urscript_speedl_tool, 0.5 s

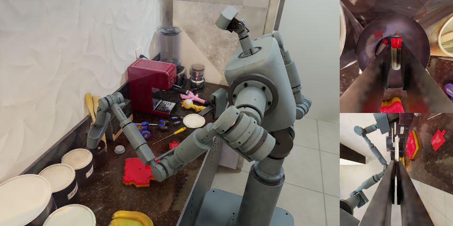R 167 788 1138, -73 8 -68, 5 100 6, 2. L -356 848 956, -30 93 22, 23 -16 96, 13. Camera 948, 0 56 83, 100 0 0

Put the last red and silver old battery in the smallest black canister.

speedl(in_tool([0.000, 0.000, 0.000, 0.00, 0.00, 0.00]), a=5) # right
rq_move(255) # right
speedl(in_tool([0.000, 0.001, 0.060, 0.00, 0.00, 0.00]), a=5) # left
rq_move(255) # left
